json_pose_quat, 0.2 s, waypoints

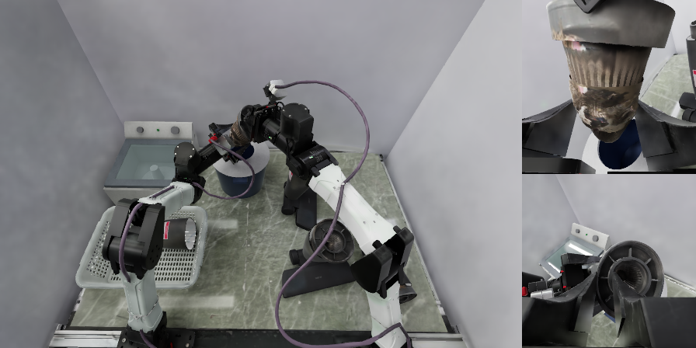R 502 95 399, 75 66 -4, 64 -74 -20, 22. L 548 124 302, 62 -74 25, -57 -65 -50, 77. Camera -60 33 867, 63 2 -78, 6 -100 2
{"right": {"position": [0.502, 0.095, 0.399], "rotation": [0.310, -0.696, -0.187, -0.620], "gripper": 0.022}, "left": {"position": [0.548, 0.124, 0.302], "rotation": [0.130, 0.462, -0.399, 0.781], "gripper": 0.077}}

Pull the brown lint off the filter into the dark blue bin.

{"right": {"rotation": [0.308, -0.696, -0.186, -0.622], "gripper": 0.000}, "left": {"position": [0.550, 0.122, 0.297], "rotation": [0.131, 0.462, -0.405, 0.778], "gripper": 0.036}}
